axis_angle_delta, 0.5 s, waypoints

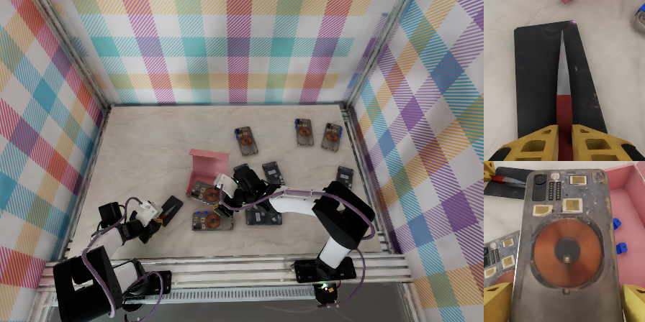R 260 31 75, 26 70 -66, 91 -41 -7, 72. L 211 266 18, 48 -51 -71, -72 -69 2, 8. Camera -123 7 965, 51 -6 -86, -8 -100 2

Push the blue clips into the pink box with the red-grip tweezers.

right position: -0.2 -0.4 1.2; rotation: -0.66 0.72 0.22 0.4; gripper: 5.5
left rotation: 0.38 -0.30 -0.87 0.3; gripper: 3.2
